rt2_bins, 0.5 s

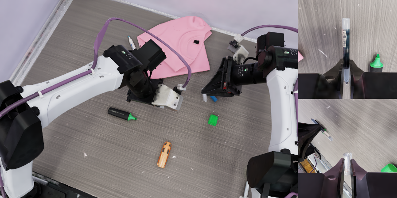R 456 -88 96, -6 73 -69, 15 -67 -72, 11. L 377 84 54, 4 -36 -93, -100 1 -4, 9. Camera 148 -16 740, 32 12 -94, 34 -94 -1

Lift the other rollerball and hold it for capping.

0 110 155 128 128 128 145 255 89 110 141 117 98 101 255
